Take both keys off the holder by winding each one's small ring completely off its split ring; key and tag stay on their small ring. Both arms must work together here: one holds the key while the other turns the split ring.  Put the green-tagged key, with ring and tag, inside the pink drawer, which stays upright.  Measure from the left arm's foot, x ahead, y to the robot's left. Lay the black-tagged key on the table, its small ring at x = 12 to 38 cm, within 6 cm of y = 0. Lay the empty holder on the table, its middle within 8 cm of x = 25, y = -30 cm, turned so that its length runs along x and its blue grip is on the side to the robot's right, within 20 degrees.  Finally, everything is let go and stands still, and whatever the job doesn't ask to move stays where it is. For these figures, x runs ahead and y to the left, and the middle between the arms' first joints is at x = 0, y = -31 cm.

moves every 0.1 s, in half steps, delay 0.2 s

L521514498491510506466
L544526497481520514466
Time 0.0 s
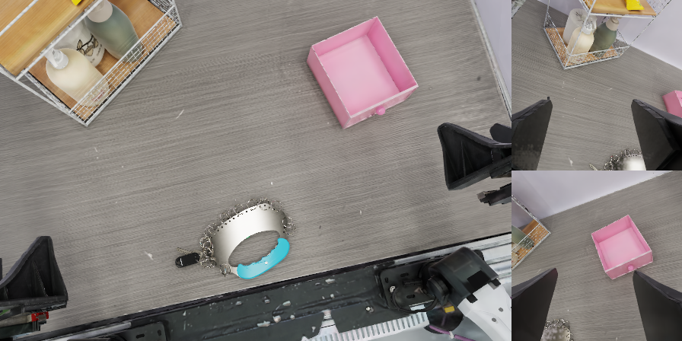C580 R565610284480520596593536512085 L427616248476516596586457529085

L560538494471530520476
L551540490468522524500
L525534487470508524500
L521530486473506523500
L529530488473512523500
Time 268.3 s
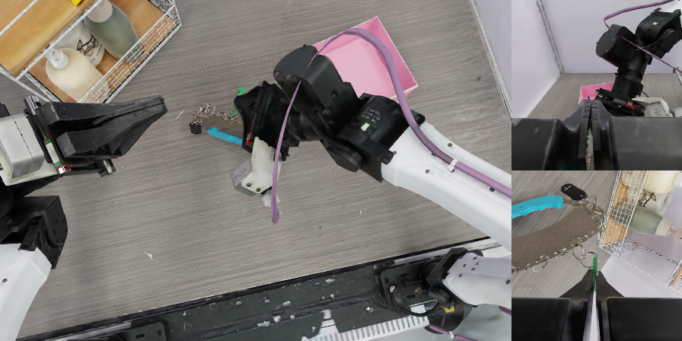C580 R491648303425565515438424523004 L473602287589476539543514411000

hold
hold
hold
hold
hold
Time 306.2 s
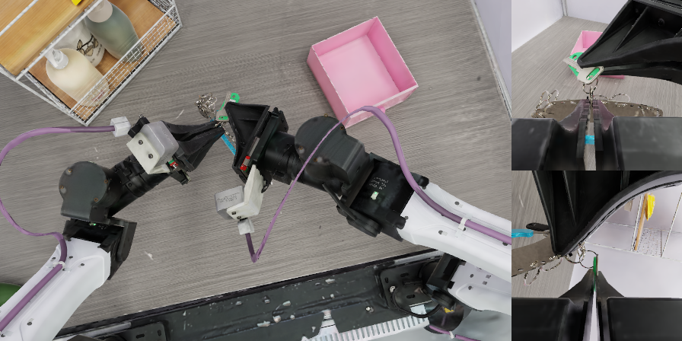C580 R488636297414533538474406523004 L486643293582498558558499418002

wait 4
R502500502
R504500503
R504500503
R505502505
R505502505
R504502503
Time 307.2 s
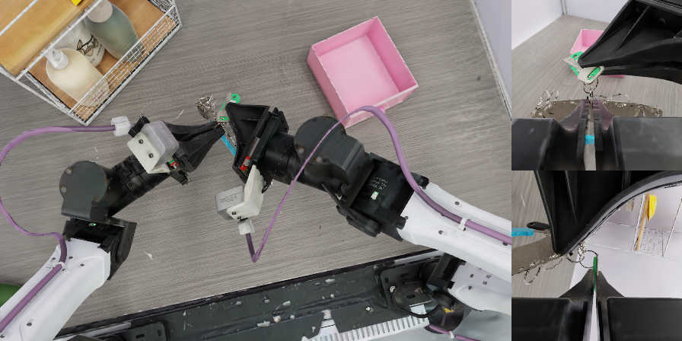C580 R488637297414534538473406523004 L486643293582499558558498418002

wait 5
R500494502
R500494500
R500494500
R498496500
hold
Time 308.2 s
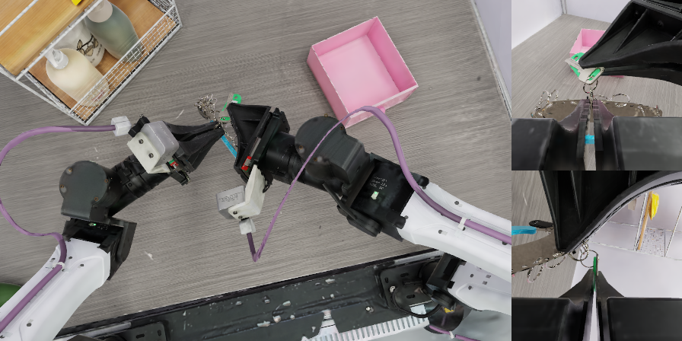C580 R489638297414534539473407523004 L486643293582499558558498418002

hold
L500498502502500500514
L500498502502500500510
L500498500502500500508
hold
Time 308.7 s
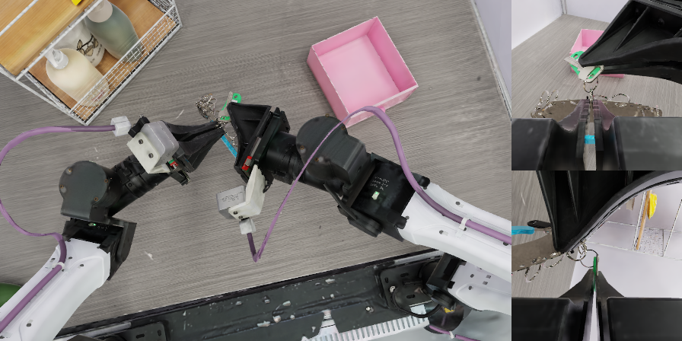C580 R488637297414534539473406523004 L486643293582499558558498418003

R498496500 L500506500
R498496500 L500508502
R494494499 L498508500492500507500
R491494496 L496508497487500514500
R489492494 L496506497481500521500
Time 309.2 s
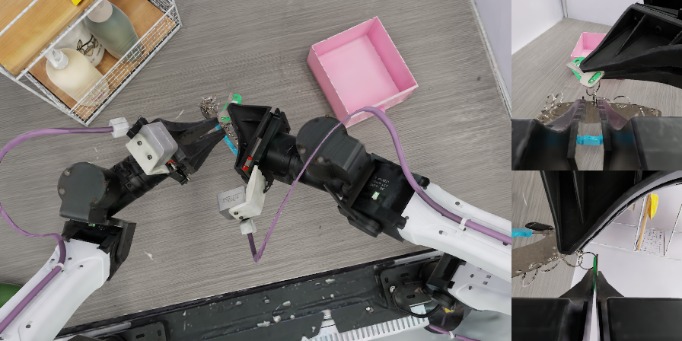C580 R489638297414534538473406523004 L486642293582497558558500418012

R489490496 L496504497479500524500
R489490496 L496514497474498527500
R489490496 L495532495469498528500
R488490498 L497542493467498530500
R490490498 L502542492467500530500
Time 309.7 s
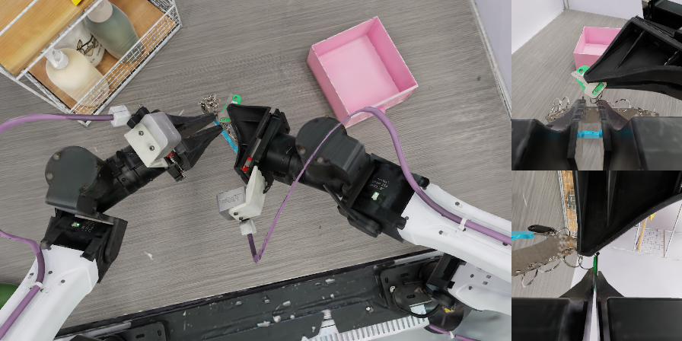C580 R488638297414534538473406523004 L486637294581506558558503418012

R492490500 L506536491467500530500
R493490503 L506532489469500530500
R492492500 L505532487475500523500
R494496499 L501536486478502516500
R496500497 L501538486481502510500
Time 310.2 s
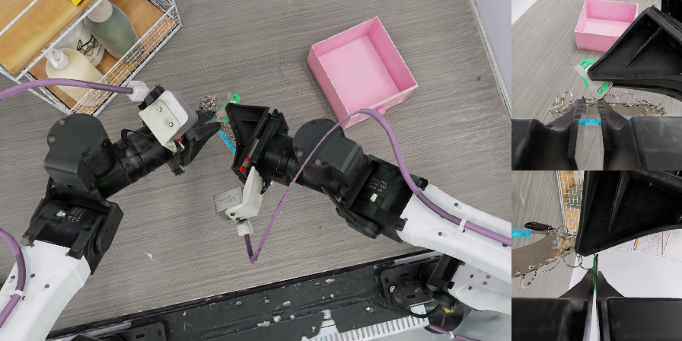C580 R488637297415534540473406522004 L485638295577526557559502419012

L502532488486502507500
L504522491489502504500
L506518493491502504500
L507514495493502503500
L507510497
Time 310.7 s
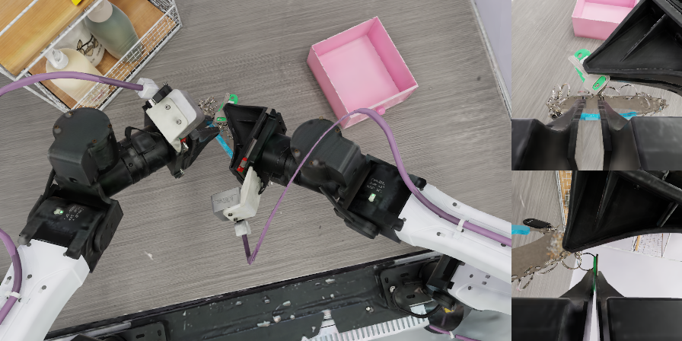C580 R487636297414534539473406523004 L484641294576534556559500420012

L507510497
L504508499
L502504498
hold
hold
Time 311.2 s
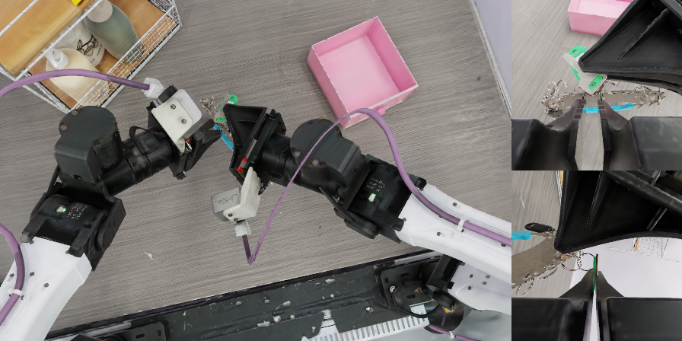C580 R487636296414534539473406523004 L485642293576536555559499419012

hold
hold
hold
hold
hold
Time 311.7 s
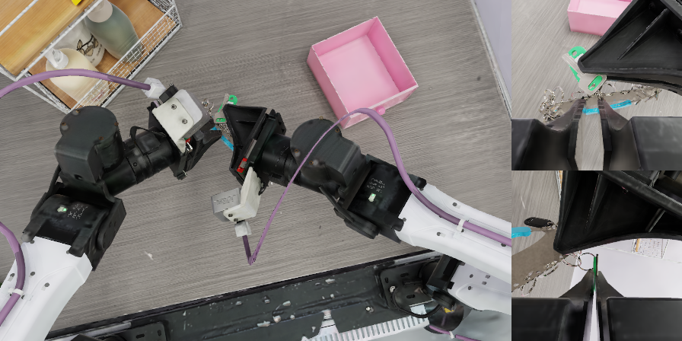C580 R487637296414534538473406523004 L485642293576536554559499419012

hold
hold
hold
hold
hold
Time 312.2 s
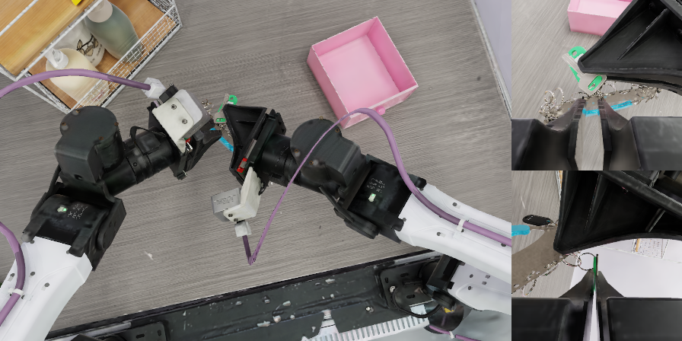C580 R487637296414534538473406523004 L485642293576536554559499419012

hold
hold
hold
hold
hold
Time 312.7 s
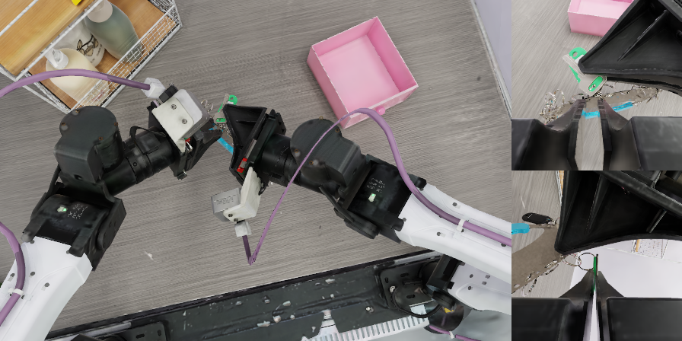C580 R487637296414534538473406523004 L485642293576536555559499419012

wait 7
L493496496
L487494493
L486492489
L482490486
L486490487498490500500
L486490489498478502500
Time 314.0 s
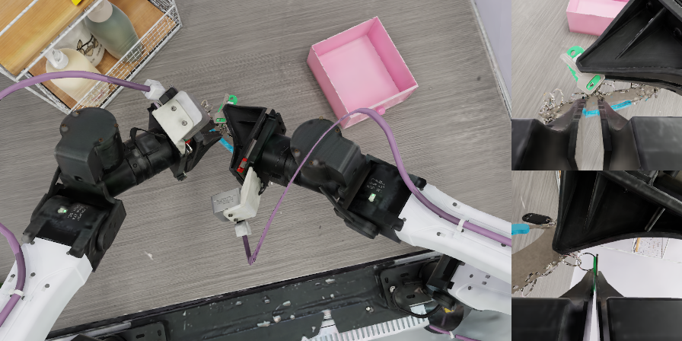C580 R487636296414534538473406523004 L485642293576536554558499419012

L489494494495466503500
L490494498495458503500
L492494500495454503500
L489496506495452503500
L488494510496448501500
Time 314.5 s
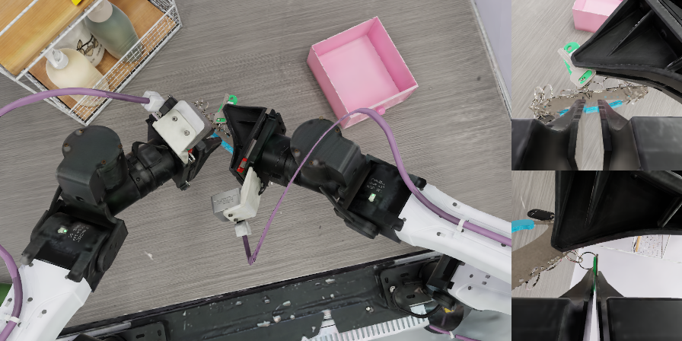C580 R487636296414534538473406523004 L485641290570537561566500425012

L488494510496448501500
L484496509496458501500
L479496510498468500500
L475496511498476500500
L480496508498484500500
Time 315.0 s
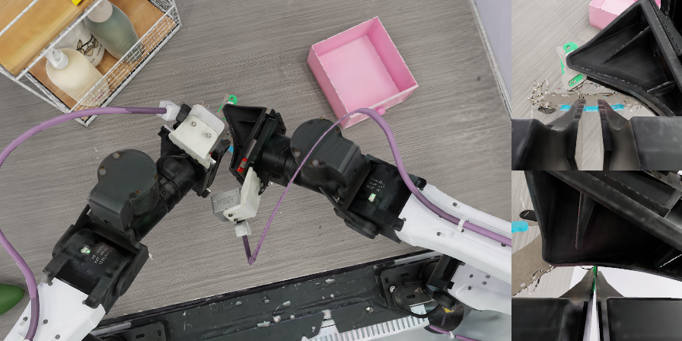C580 R487636296414534538473406523004 L488641289556539573579500439012

L485494505500488500500
L487494503500490500500
L489494502500492500500
L494494501
hold
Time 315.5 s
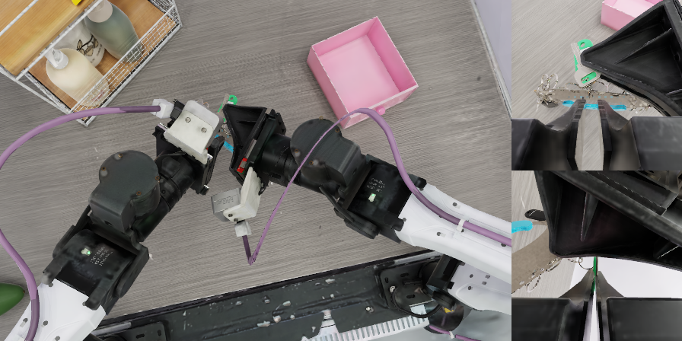C580 R487636296414534538473406523004 L485641290551540576583500445012

hold
hold
L504496501
L504496501
L504496501
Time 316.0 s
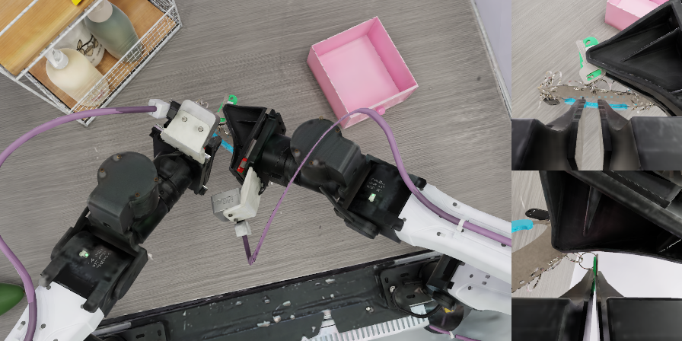C580 R487636296414534539473406523004 L484641290549540578585500447012

L504496501
L502496500
L502496502
L502496502
L502496502
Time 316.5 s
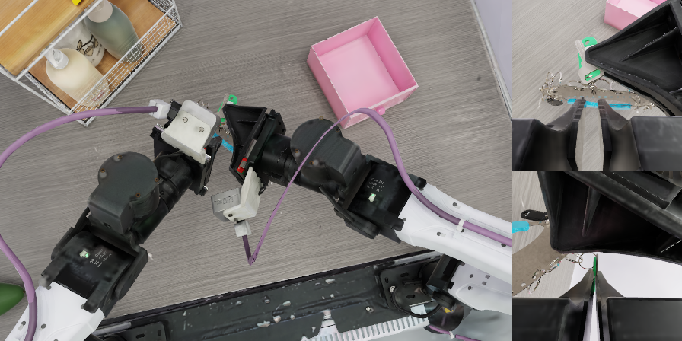C580 R487636296414534539473406523004 L484641290549540578585500447012

L500496502
L500496502
L500496502
L500496502
L500496502
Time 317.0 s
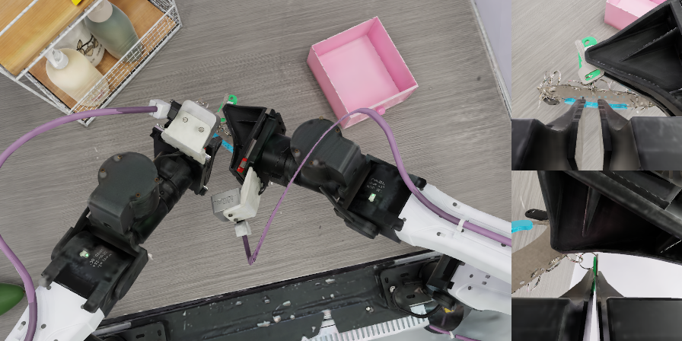C580 R487636296414534539473406523004 L484641290549540578585500447012

L500496502
L500496502
L500496502
L500496502
L500496502
